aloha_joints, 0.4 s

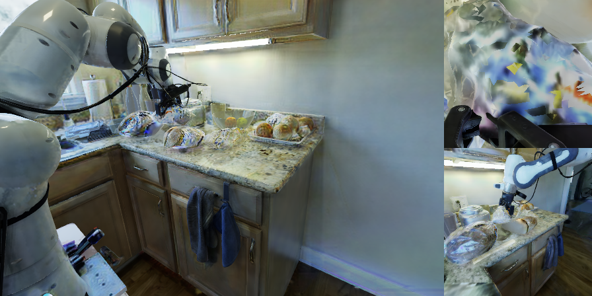R joints 22 44 17 -69 -13 129 -52, 688 459 129, 23 18 -96, -97 -1 -24, 88. Camera 8 -474 367, 71 61 -35, 64 -77 -4
[0.391, 0.766, 0.291, -1.201, -0.229, 2.258, -0.915, 1.00]

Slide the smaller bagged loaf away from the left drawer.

[0.423, 0.877, 0.256, -1.151, -0.271, 2.351, -0.888, 1.00]
